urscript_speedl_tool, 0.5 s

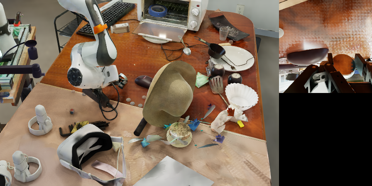R -82 966 1234, 46 57 68, -76 -13 63, 43. Camera 1009, 0 65 76, 100 0 0

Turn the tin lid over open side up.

speedl(in_tool([0.017, -0.002, 0.012, 0.01, 0.00, -0.18]), a=5)
rq_move(157)
